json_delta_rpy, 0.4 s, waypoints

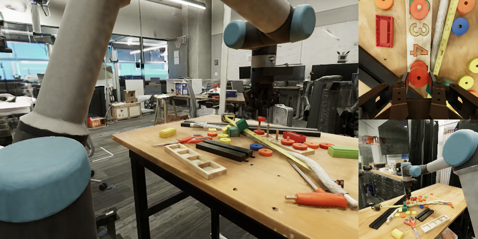R 641 56 82, 0 0 -100, -94 34 0, 33. Camera -15 -306 218, 62 76 -21, 77 -64 -2

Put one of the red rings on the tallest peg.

{"arm": {"position": {"x": 0.0, "y": 0.0, "z": -3.3}, "grip": 0.00}}
